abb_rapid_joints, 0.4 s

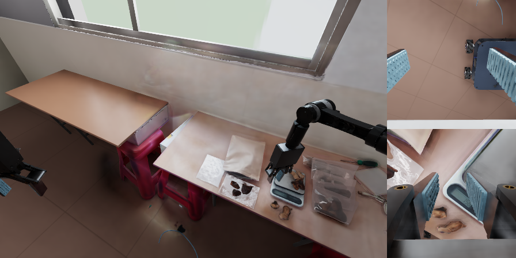R joints -13 55 -58 85 78 11, 565 -354 70, -1 0 -100, 22 -98 0, 33. L joints -22 6 -110 80 -111 152, 364 445 315, -3 1 -100, 1 -100 -1, 84. Torso joints 135. Base. Camera 107 4 764, 75 -1 -66, -1 -100 0
T_ROB_R: MoveAbsJ [-13.4,55.0,-58.1,84.8,78.3,10.9], vmax, fine, tool0;
T_ROB_R: g_MoveTo 33.3;
T_ROB_L: MoveAbsJ [-21.9,6.0,-110.1,79.9,-111.3,151.7], vmax, fine, tool0;
T_ROB_L: g_MoveTo 84.4;
Set_torso [135.0];
Set_base [0.0,0.0,0.0];

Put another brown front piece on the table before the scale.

T_ROB_R: MoveAbsJ [-13.2,38.0,-71.2,85.4,78.1,28.0], vmax, fine, tool0;
T_ROB_R: g_MoveTo 35.1;
Set_base [0.0,0.0,-0.1];
